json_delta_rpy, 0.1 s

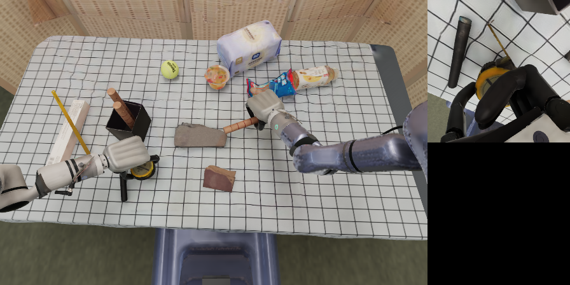R 477 -119 77, -8 22 -97, 94 35 0, 22, tips -7 93 116, -20 114 142, -22 77 84, -37 81 73, -51 82 59. L 318 231 60, -21 -15 -97, 58 -82 0, 72, tips -1 77 137, 14 142 149, 16 79 82, 31 83 70, 47 86 60. Camera 142 7 739, 36 1 -93, 1 -100 -1

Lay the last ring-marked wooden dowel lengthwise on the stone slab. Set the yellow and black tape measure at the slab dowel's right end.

{"right": {"position": {"x": -2.5, "y": 7.3, "z": 0.1}, "rotation": {"roll": 0.5, "pitch": 0.0, "yaw": 0.0}, "grip": 0.00}, "left": {"grip": 0.27}}
